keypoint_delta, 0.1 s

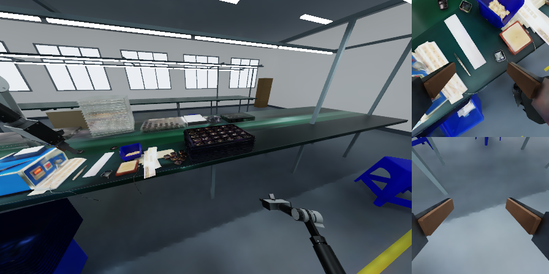R 448 788 589, -3 65 76, 100 2 2, 74. L -629 271 452, 13 91 40, 95 0 -30, 74. Base. Head 0 24. Camera 445, 0 42 91, 100 0 0

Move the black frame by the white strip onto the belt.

R500500500 L500500500500500500500500500 B508496491
